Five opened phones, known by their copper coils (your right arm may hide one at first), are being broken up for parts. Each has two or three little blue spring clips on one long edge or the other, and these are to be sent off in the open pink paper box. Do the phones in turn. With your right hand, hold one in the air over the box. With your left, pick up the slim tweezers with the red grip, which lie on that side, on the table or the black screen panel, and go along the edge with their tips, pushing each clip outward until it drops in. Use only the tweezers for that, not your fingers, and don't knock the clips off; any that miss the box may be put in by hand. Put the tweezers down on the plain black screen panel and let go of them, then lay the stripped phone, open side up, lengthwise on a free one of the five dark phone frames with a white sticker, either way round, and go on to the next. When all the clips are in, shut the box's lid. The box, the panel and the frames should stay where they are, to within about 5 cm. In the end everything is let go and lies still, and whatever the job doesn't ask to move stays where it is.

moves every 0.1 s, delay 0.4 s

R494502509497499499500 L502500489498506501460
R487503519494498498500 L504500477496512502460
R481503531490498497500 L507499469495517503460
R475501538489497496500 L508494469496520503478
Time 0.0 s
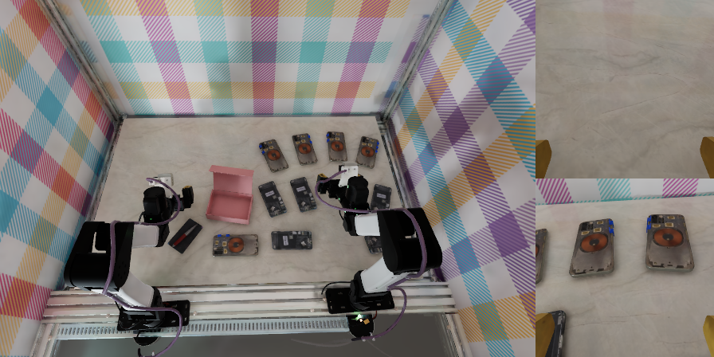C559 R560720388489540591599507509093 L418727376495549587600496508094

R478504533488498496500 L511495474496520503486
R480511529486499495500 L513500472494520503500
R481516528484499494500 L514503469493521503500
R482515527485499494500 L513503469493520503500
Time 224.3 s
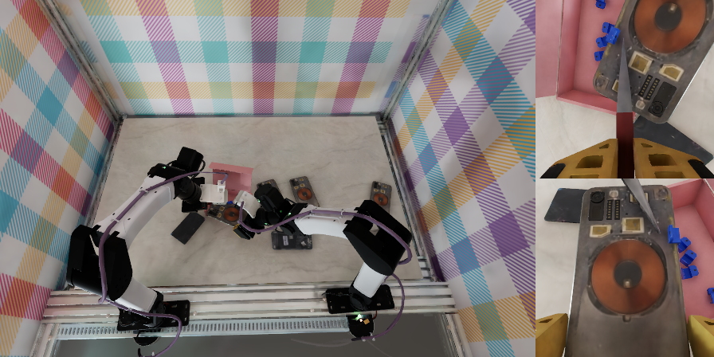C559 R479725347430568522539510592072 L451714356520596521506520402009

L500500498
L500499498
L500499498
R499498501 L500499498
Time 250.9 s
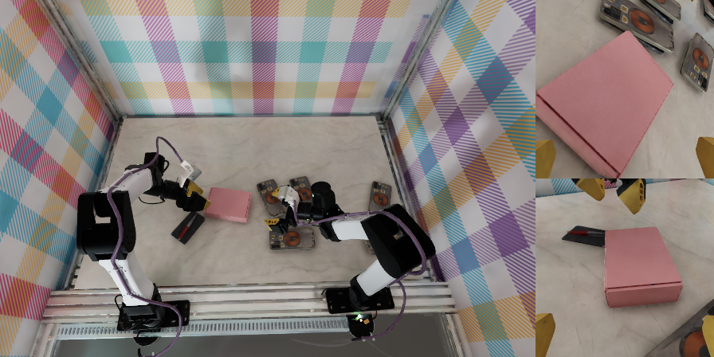C559 R502716353408532523525502597092 L448720363581558509545448428092

L488487494504502504500
L488486494504502504500
L490488495504502504500
L492489494503502504500
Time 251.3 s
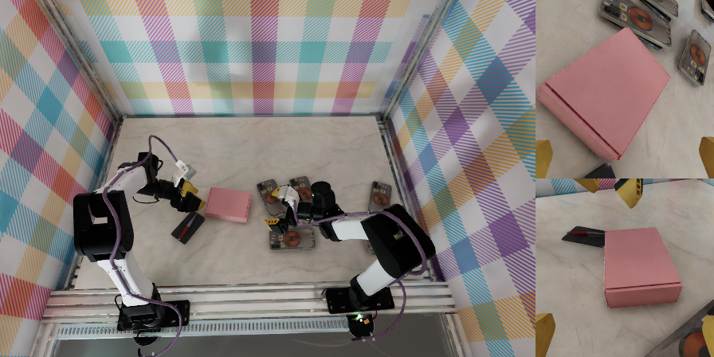C559 R502716353408532523525502597092 L445719362581558509545449427092

L495491495503502504500
L496491495503502504500
L496492495503502504500
L496492496503501504500
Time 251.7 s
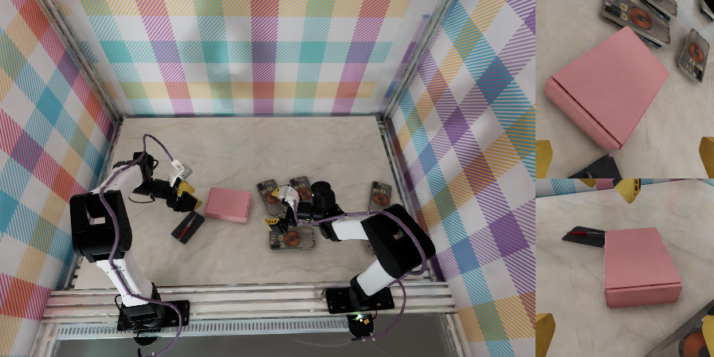C559 R502716353408532523525502597092 L443717362581558509545449426092

L496492497503501503500
L497493498502500503500
L498495499
hold
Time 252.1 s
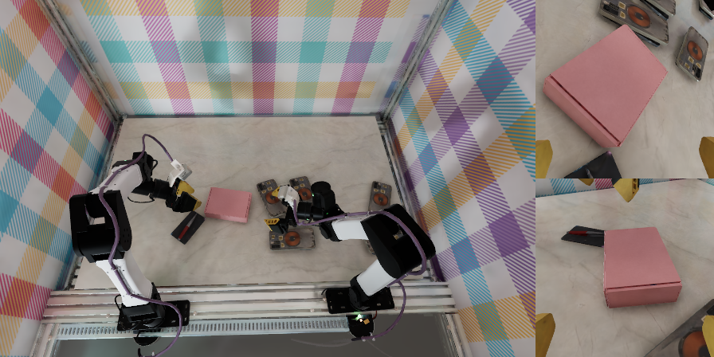C559 R502716353408532524525502597092 L443717361580559508544450426092

hold
hold
hold
hold
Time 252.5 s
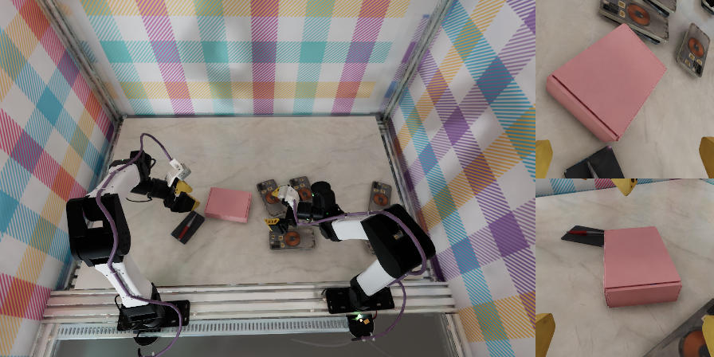C559 R502716353408532524526502597092 L442715361579561509545453424092

hold
hold
hold
hold
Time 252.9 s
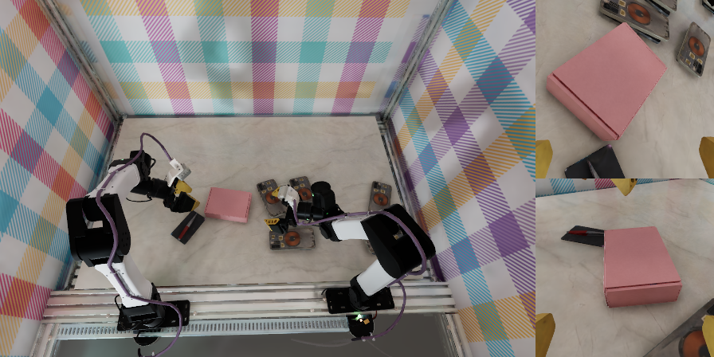C559 R502716353408532524526502597092 L442715361579561509545453425092

hold
hold
hold
hold
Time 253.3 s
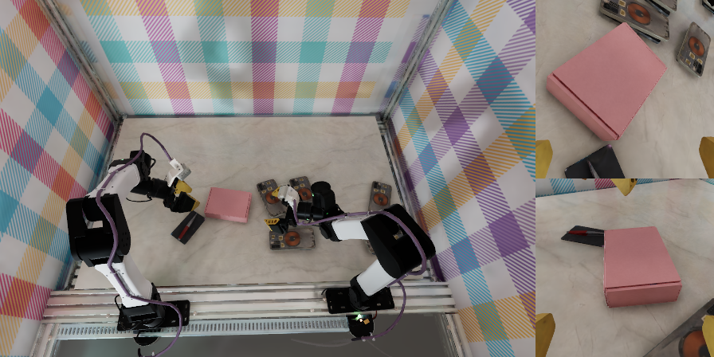C559 R502716353408532524526502597092 L442715361579561509545453425092

hold
hold
hold
hold
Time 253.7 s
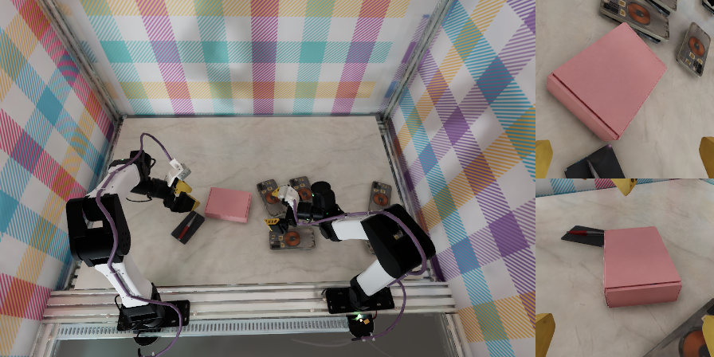C559 R502716353408532524526502597092 L442715361579561509545453425092

done
